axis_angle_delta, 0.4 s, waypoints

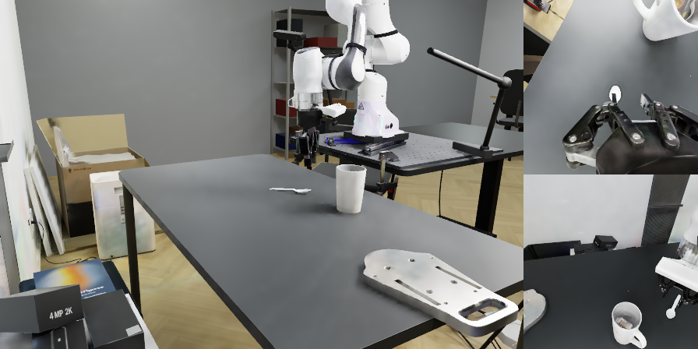R 459 192 115, -4 6 -100, 82 57 0, 47. Camera 1274 1206 417, -51 -82 -26, -85 53 0

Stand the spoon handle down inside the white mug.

position: -0.2 -2.9 -3.8; rotation: -0.84 -0.54 -0.04 12.0; gripper: 4.7
